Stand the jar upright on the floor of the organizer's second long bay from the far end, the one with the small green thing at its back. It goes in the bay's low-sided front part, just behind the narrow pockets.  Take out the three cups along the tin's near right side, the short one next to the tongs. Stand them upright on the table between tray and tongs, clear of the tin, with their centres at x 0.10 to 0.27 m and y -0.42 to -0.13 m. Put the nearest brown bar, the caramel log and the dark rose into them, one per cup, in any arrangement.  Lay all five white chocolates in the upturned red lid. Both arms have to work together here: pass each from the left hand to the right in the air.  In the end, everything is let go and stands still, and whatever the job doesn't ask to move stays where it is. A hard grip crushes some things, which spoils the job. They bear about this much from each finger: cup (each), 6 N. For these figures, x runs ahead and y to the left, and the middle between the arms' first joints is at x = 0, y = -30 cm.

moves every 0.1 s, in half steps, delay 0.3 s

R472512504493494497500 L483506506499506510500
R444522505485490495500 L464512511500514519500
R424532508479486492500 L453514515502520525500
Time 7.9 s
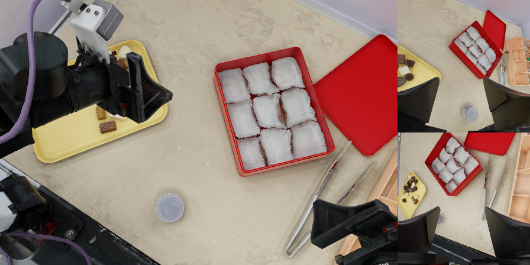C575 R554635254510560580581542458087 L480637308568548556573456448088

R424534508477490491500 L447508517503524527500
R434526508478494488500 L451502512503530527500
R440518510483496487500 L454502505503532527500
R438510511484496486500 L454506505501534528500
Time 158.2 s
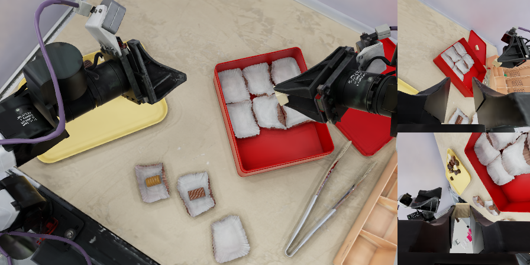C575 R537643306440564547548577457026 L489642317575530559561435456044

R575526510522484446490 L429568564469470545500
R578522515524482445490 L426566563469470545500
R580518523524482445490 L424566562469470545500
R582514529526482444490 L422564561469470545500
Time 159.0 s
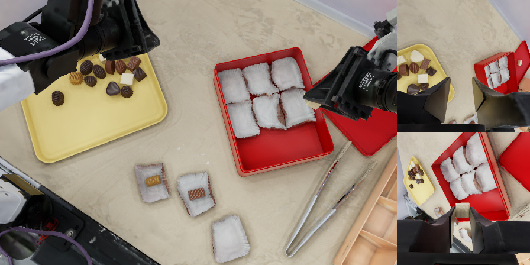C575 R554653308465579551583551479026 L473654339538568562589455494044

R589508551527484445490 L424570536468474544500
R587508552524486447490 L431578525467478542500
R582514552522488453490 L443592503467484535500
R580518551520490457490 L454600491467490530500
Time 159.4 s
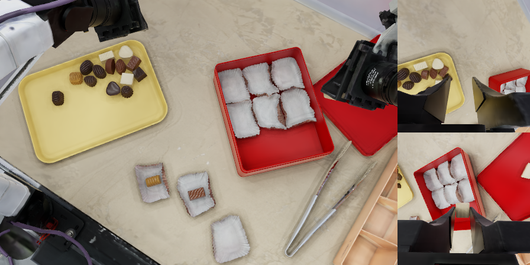C575 R563654313480578559595531491026 L466660351517581556595472512044

R575524555520490461490 L463576483476494522500
R568532556519492467490 L472546485484494515500
R558544551516496476490 L476520492492496510500
R547548541511498484490 L478510495495496508500
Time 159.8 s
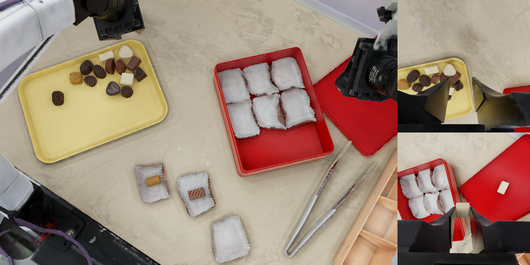C575 R572659319490577563599513499026 L461672353502589545597488520044

R537544533507500489490 L478510495495496508500
R532522525508500490490 L478510495495496508500
R528514522507500493490 L480510494495496508500
R527504521509500492490 L485510495497498507500
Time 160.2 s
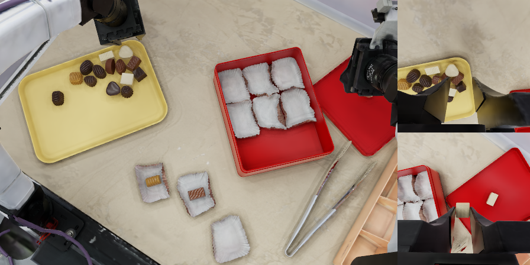C575 R577667325495575566600505503026 L460675353500591543597490521044

R527504521510502494490 L492508495
R526506519508502495490 L498508497
R525506517508502495490 L500508496
R523510514507502496490 L501506497
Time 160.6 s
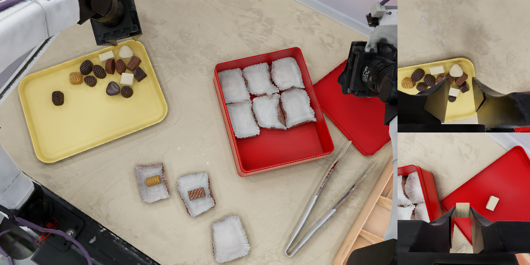C575 R579673327495575566600504503026 L458675352497591542597493523044

R523510514506500494490 L501504497
R522512512504500495490 L501504497
R521508511504500495490
R520500509505502497490
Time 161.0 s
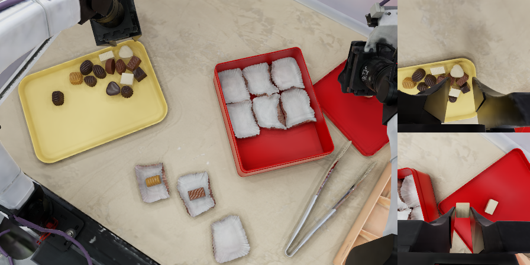C575 R580675329496574567600503503026 L458676352496591541597494523044

R521486511507502496490
R521480511508502495490
R518480510508502495490
R519480512508502495490
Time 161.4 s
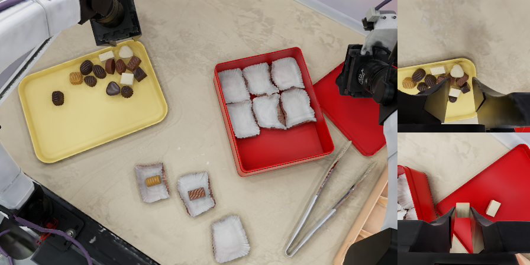C575 R580678329495575566600503503026 L458676352496591541597494523044

R517482508507502496490
R513486506505500497490
R508486505
R502488503
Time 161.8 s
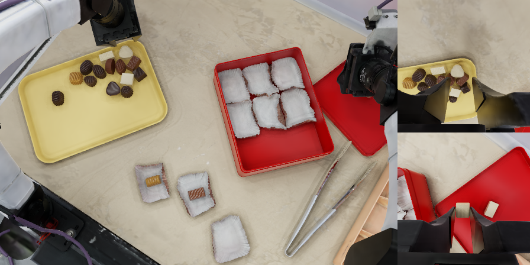C575 R581678329496574567600503503026 L457676352496591541597494523044

R499488503
R498490504
R498490504
R498490504
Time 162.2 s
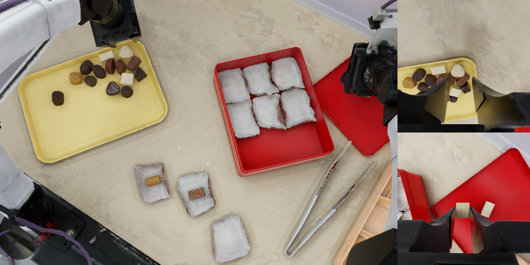C575 R582677329497573568600501503026 L457676352495591541597495523044

R498494501
hold
R496502498
R496502498
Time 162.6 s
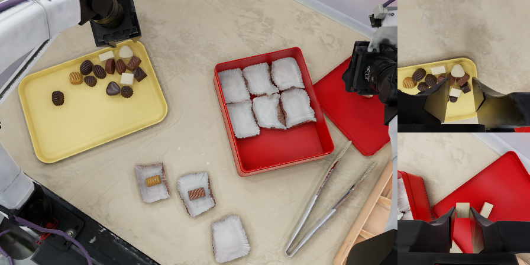C575 R583676330497573569600501503026 L457676352495591541597495523044

R496502498
R496502498
R498502497
R496502498
R498502497
R498502497
hold
R499520498 L497514495494494502500
R499536498 L493530493489488502500
R499536498 L493530493490488504500
R499530503 L493530493490488504500
R503522508 L493524493490490504500
R504520510 L491522494490492504500
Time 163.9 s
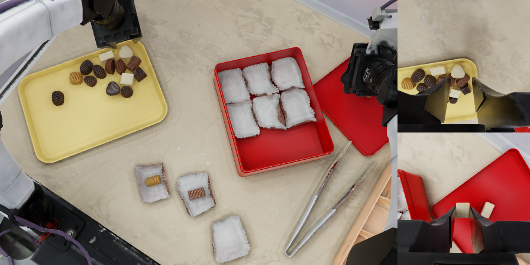C575 R582679329497574568600501503026 L457679352495592539597496523044

R503522508 L490524492492492505500
R502518506 L491514494493492504500
R502518506 L492510495495492503500
R500524504 L491512494495494503500
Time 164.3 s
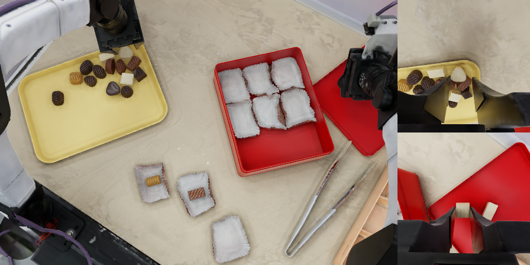C575 R582682329497574568600501503026 L457684351492593535597498525044

R499524503 L491512494495494503500
R499526503 L491514494493494504500
R501528502 L491516494493494504500
R502524503 L491512494495494503500
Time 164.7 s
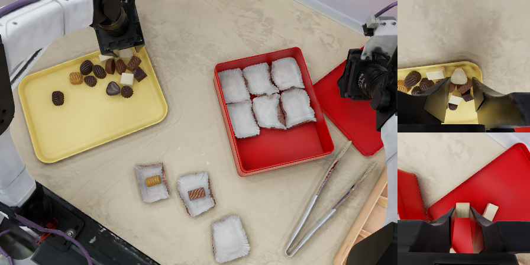C575 R583683330497573568600501503026 L457686351491594533597500525044

R501522502 L492506495497494502500
R499518503 L493500497498494501500
R499518503 L493498497498494501500
R498520501 L493498497498494501500
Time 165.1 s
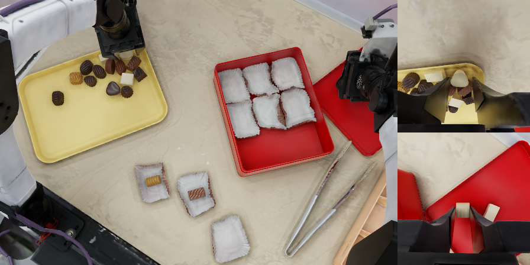C575 R583685330497573569600501503026 L457688350490595531597501525044

R501518502 L493498497498494501500
R500518500 L493498497498494501500
R500518500 L493498497
R497518499 L493498497
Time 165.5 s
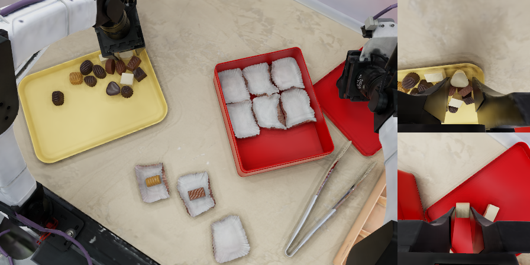C575 R583685330498572569600501503026 L457688350490595531597501526044

R497518499 L493498497
R498512497 L494498499
R499504498 L496498500
L498498504
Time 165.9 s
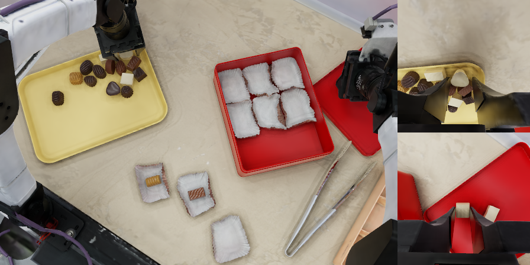C575 R583686330498572569600501503026 L456688350490595530596502527044

R498494501 L499498503
R500494500
R501494502
R501494502
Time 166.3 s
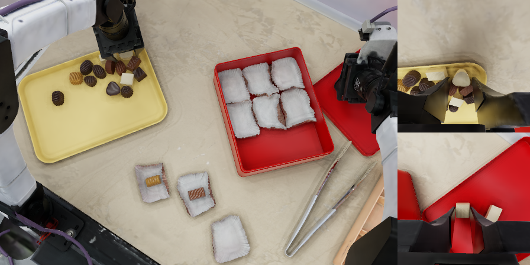C575 R583687330497573568600501503026 L456688349489595530596502528044

R498494501
R498494501
R500494500
R501496502
R498496501
R498496501
R498496501
R501496502
R500496500
R500496500500500500514 L501498502500500500482
R498496501500500500514 L501498502500500500482
R498496501500500500512 L501498502500500500487
R501496502 L501500502500500500495
R503496501 L500500500500500500495
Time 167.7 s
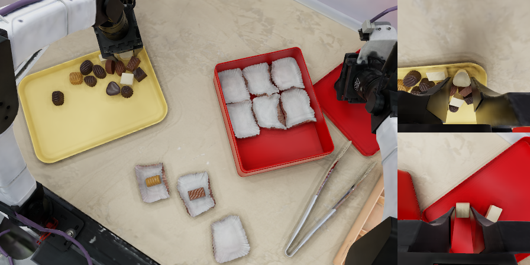C575 R583687330497573568600501503032 L456688349489595530596502528036

R501496502 L500500500500500500495
L500500500500500500505
R496466493 L500468500
R492440484 L500438500
R487416472 L503412498
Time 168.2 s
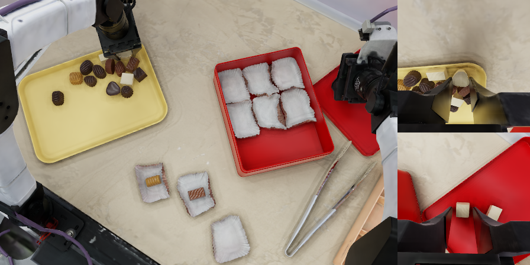C575 R583687330497573568600501503038 L456688350489595530596502528032

R484386470 L504398491503502498500
R476374466502504506529 L507402474506506491500
R465384460499506513529 L516406462510512486500
R449416452491510527521 L532418449517518475500
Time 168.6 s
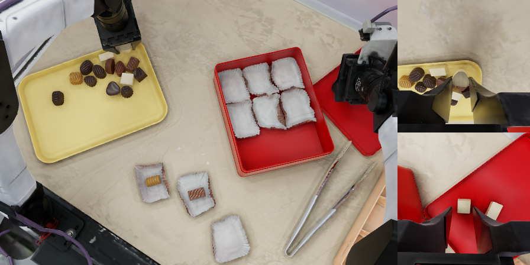C575 R582685328497575566600502503038 L456682351489595530596502528032

R434444447486512537500 L544436439520524468500
R420460441479514546500 L557456426521530463500
R413464441477514550500 L571460436525534458500
R411460441476516553500 L579458445532534454500
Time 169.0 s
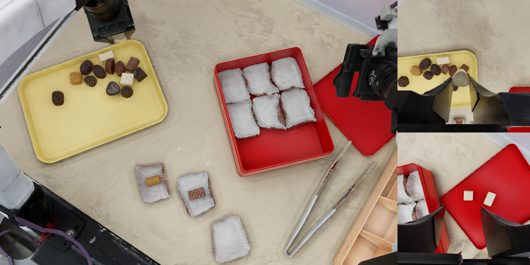C575 R579669323495574567600507500067 L457668348494593536596495527032

R412454442478516554500 L582454450534536453500
R412448447479518556500 L582450450536536452500
R411444449479518556500 L583448452537536450500
R412442454479518556500 L583446452538536448500
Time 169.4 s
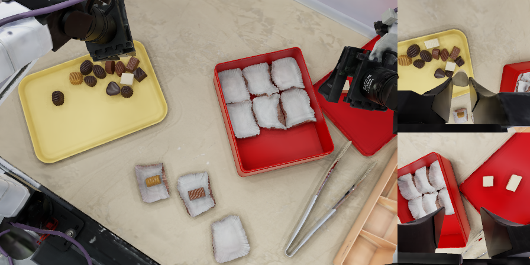C575 R569667317483579559596527492067 L462664336513589544597479514032

R412442454477516557500 L584446449536536449500
R412440458477516557500 L584442449538536448500
R413436460477516557500 L586440448538536448500
R415430466479516556500 L584438445538536448500
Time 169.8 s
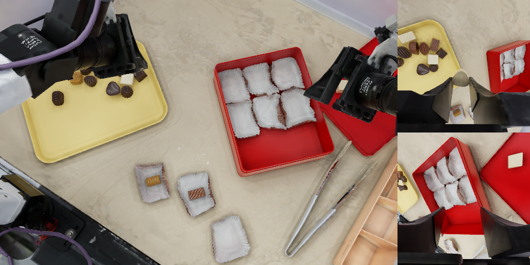C575 R559662311469578554585548480067 L470659327535577553592461497032

R415426471479516556500 L582436443537536446500
R416424472477516557500 L581432442537536446500
R416424472478516559500 L580430440536536444500
R417430465476516560500 L579426438538534443500
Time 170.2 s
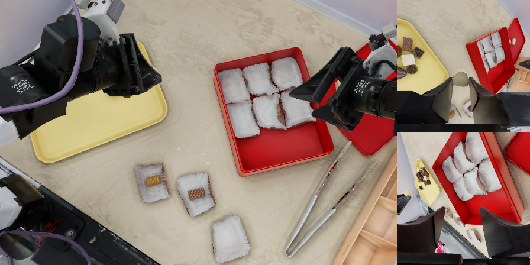C575 R549657307454574549569564467067 L479654319556561556581446478032

R414434457475516558500 L576424438538534443500
R414440453477516557500 L574420434538534443500
R415442459480516558500 L571416432538534440500
R438452473487510544500 L552424451530528450500
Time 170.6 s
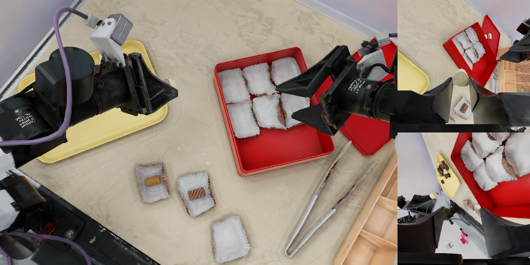C575 R539650304441566546549575455067 L488650310573542554566437459032

R445454480490510540500 L545426451529526453500
R452458483490510537500 L539430454527524457500
R449466475487510536500 L541442448527524460500
R459468481492506529500 L531456455520522468500
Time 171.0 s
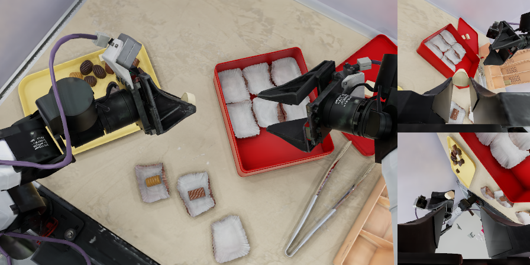C575 R529645299430557544528578444067 L496645303585520548548433444032

R464466485495504527500 L524456459520520471500
R470470486496504524500 L519454462518518472500
R471476480495504522500 L517460459517518475500
R469478481494502520500 L517468459516518476500
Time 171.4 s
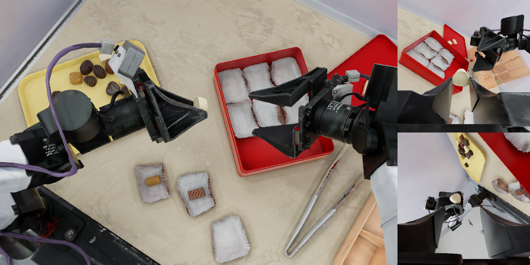C575 R523642297426549545514577438067 L501640299590506544536432436032

R472476482496500519500 L513472461515518479500
R473476484496500517500 L512472462515518479500
R474482481495500518500 L510472460516518480500
R477484482495500515500 L508472460514516481500
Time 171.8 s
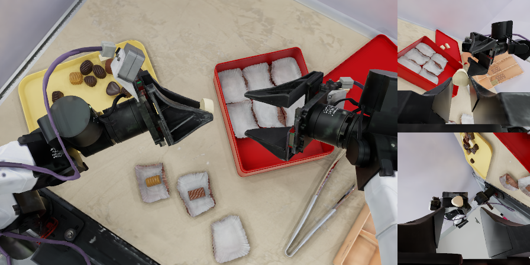C575 R520640296423545546506577436067 L504637297591498541529433432032

R480486484497500511500 L505476464514514484500
R487486487498500508500 L501480468510512486500
R490490488500498507500 L498486475510510489500
R490492485499498506500 L497490476509510492500
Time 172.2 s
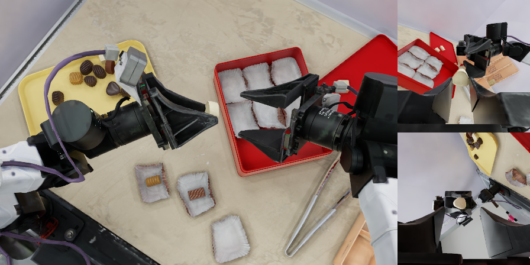C575 R518639295422541546501575434067 L505635295592492538523433429032

R490494485499496506500 L497492476509510492500
R491496486 L497492476507510493500
R493494493 L499490479507510493500
R497498495 L500488486507508493500
